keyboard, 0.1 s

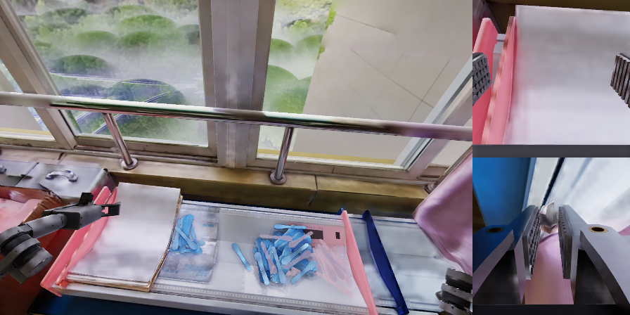R 718 797 170, 70 70 14, -19 0 98, 14. L -420 647 439, 2 69 72, 100 1 -4, 81. Base. Camera 808, 2 69 72, 100 -3 0

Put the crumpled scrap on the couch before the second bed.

R> a3 f1 s6 x5
